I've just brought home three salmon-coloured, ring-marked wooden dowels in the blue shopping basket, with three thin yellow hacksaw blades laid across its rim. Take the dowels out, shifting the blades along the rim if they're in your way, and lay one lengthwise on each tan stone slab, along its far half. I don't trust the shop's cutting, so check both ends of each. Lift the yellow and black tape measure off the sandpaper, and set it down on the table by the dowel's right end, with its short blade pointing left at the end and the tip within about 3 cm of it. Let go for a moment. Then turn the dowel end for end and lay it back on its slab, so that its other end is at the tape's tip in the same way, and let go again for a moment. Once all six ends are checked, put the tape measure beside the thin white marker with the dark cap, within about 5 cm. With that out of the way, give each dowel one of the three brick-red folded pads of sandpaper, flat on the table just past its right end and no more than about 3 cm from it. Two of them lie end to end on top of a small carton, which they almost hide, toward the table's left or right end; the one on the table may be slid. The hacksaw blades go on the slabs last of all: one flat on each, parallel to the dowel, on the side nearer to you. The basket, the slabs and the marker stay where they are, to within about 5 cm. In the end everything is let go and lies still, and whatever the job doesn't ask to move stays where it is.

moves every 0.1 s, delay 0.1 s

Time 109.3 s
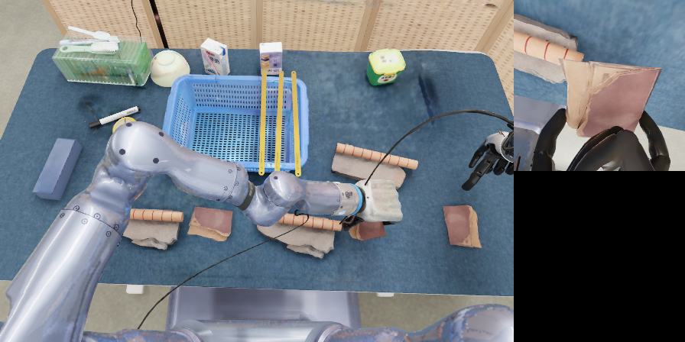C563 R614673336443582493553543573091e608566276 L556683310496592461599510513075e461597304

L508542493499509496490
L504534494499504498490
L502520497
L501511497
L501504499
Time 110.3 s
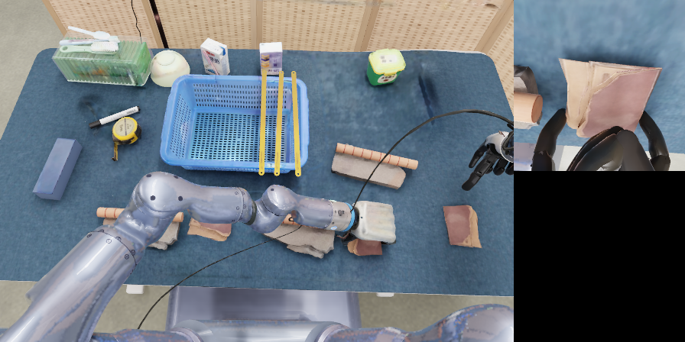C563 R614673336443582493553543573091e608566276 L559700307496592461600505501076e463616298

L500499500500500500515
L499499501500500500505
L499499501
hold
hold
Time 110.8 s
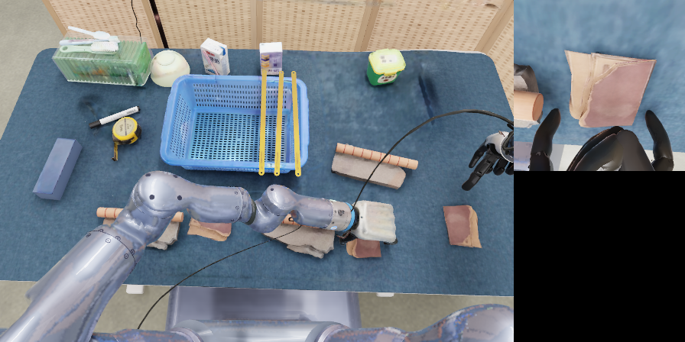C563 R614673336443582493553543573091e608566276 L559700307496592461600505501089e462615298

hold
R501503497501500498500 L501488500
R502506493503501497500 L501475500
R505511486504501495500 L490467500502499500496
R507514482506501494500 L478465497504498501500
R508516477507500493487 L462467512505499501478
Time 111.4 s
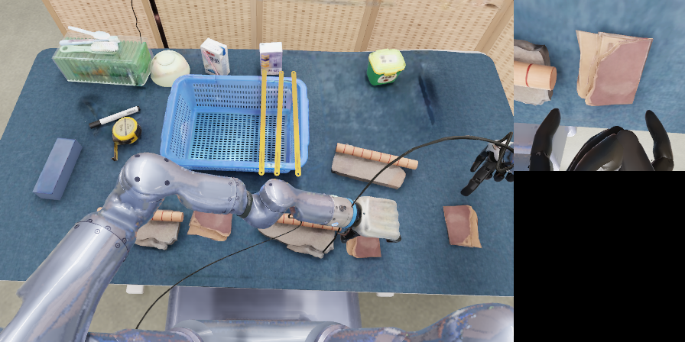C563 R615676333446584500557536574091e610568275 L556690306496592461600505502089e458608302

R510518475508500492487 L453469528506501501479
R511518475508499493482 L448474542507501501469
R511518476508498494489 L450477543507503500480
R512517477508498495486 L450480543507502499472
R511517477507498496490 L451480542507502499482
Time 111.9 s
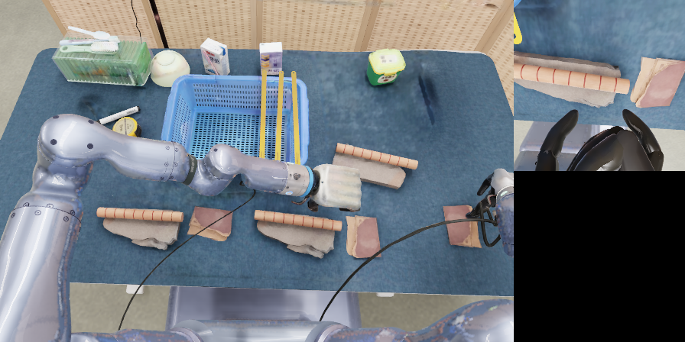C563 R619684322456589514560518578069e617579267 L534677321495596472600505499042e437595307

R513516477507497497500 L451483543508501498493
R513516477508496498500 L449487545509501497500
R515516478507496499500 L451495542508499497500
R513515479506496500500 L456500538507499497500
R511512483504496500500 L465502530505499497500
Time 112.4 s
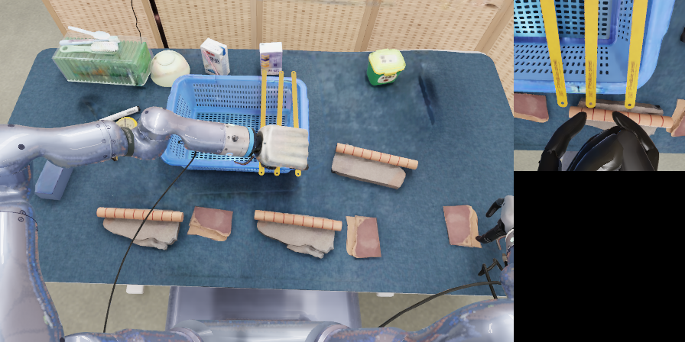C563 R625691312458588524556504583061e623591254 L510671342498599486600502497027e419595303

R508510485503496500500 L472502524504499498500
R504505492502498500500 L487501512
R500503496 L496500504
R499501500 L502500499
hold
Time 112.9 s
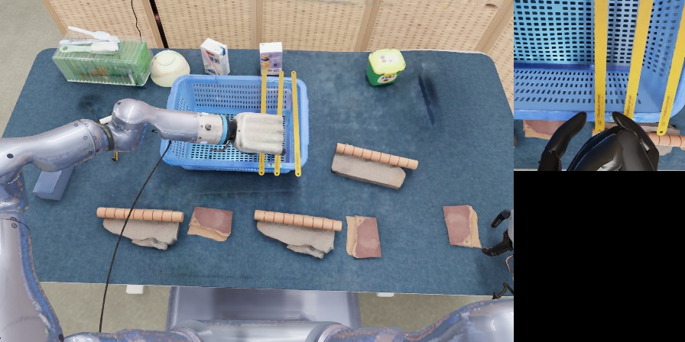C563 R628694307457587526552501585061e624594247 L501672351500600491600500498027e414599300

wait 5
R499507500
R499514500
R499516500
R500514499
R500510499
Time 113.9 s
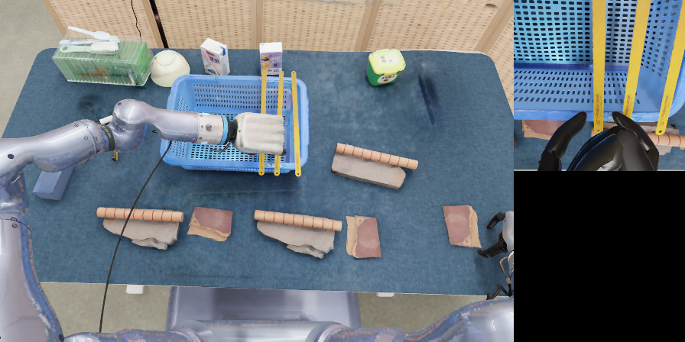C563 R628699308457587526552500585061e624598248 L501672350500600491600500498027e414599300

R499508499
R500506499
R500505499
R499504499
R499504498
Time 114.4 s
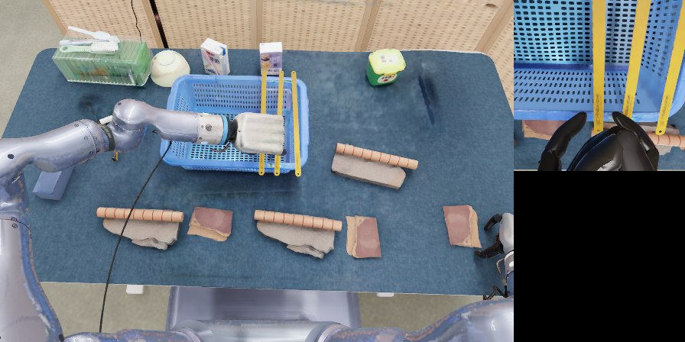C563 R628701308457587526552500585061e623601248 L501672350500600491600500498027e414599300

R499504498
R499504498
R499504498
R499504498
R499504498
R499504498
R499504498
R499504498
R499504498
R499504498
R499504498
R496501500
R494498501
R486498505
R481499509
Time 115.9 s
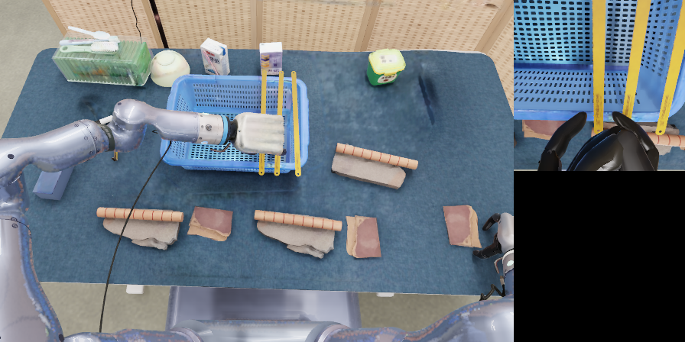C563 R627701308458587526552501585060e623602249 L501672350500600491600500498027e414599300

R480499519500501500500
R481499526500503500500
R482499535501505501500
R485500538501506501500
R487499539501506500500
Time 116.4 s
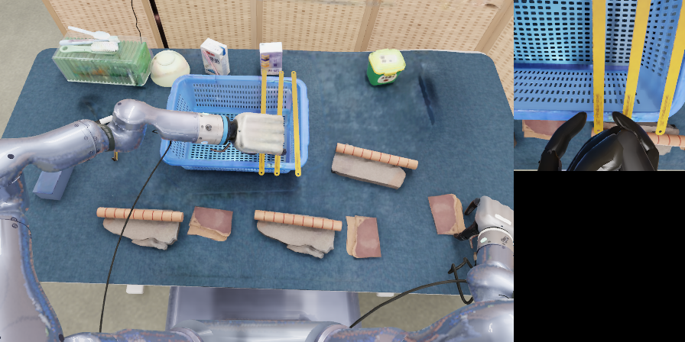C563 R618701319459587527556501583060e621607258 L501672350500600491600500498027e414599300

R486499538500506500500
R485499539500506501500
R486499539501507501500
R488499532501506500500
R489500526500504500500
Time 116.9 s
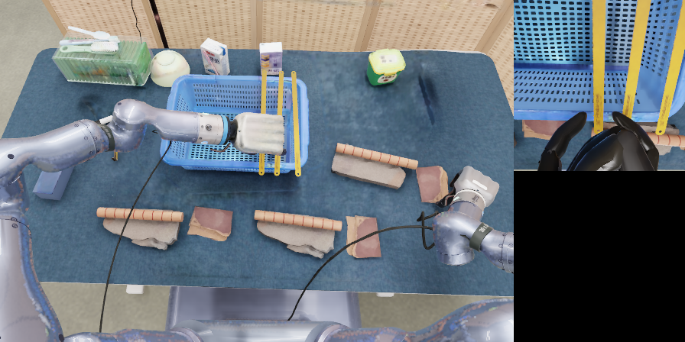C563 R613701338462587532565501576060e614612273 L501672350500600491600500498027e414599300

R493500517
R495499511500501500500
R498500501
R500500496
R502500495
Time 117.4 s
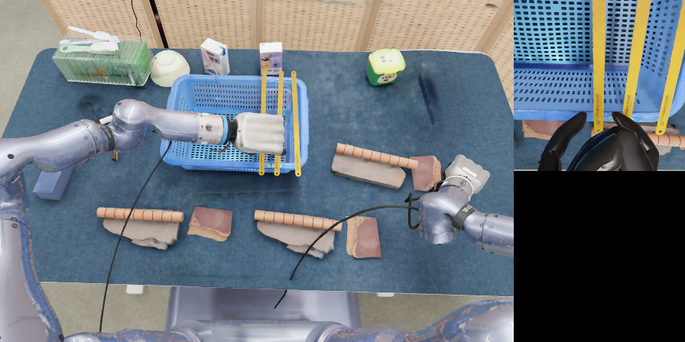C563 R610701344463587533567501574060e610614278 L501672350500600491600500498027e414599300

R503500497
R502499500
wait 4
R500495501
R499491502500499500500
R492491508500491501500
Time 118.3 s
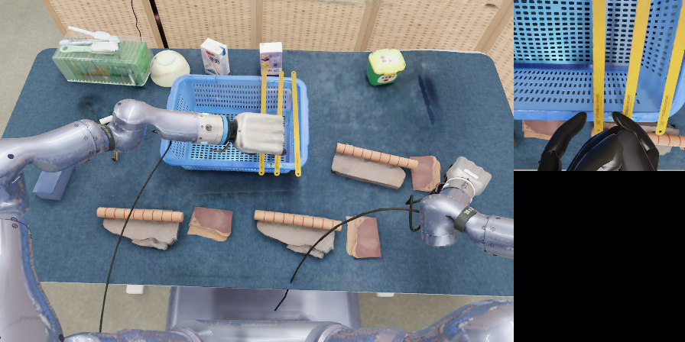C563 R611700343463587533567501574060e611613278 L501672350500600491600500498027e414599300

R487493514500485501500
R484498516500483500500
R485502515500483500500
R489505510500488500500
R495506505500494500500
